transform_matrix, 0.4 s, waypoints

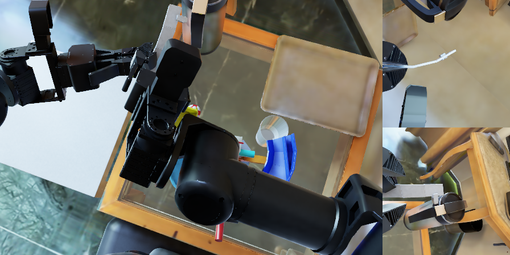R 400 145 402, 75 24 -61, 5 -95 -31, 40. L 402 172 359, 46 -88 -7, -65 -39 66, 3. Camera 172 16 1086, 18 6 -98, 31 -95 0
right matrix: 0.656 0.047 0.753 0.400 -0.207 -0.948 0.240 0.145 0.726 -0.313 -0.613 0.402; gripper: 0.040
left matrix: 0.608 -0.646 0.461 0.402 0.257 -0.389 -0.885 0.172 0.751 0.656 -0.071 0.359; gripper: 0.003

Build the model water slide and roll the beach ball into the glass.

right matrix: 0.686 0.077 0.724 0.393 -0.227 -0.922 0.312 0.145 0.692 -0.378 -0.615 0.436
left matrix: 0.608 -0.646 0.461 0.402 0.257 -0.389 -0.885 0.171 0.751 0.657 -0.071 0.359; gripper: 0.000
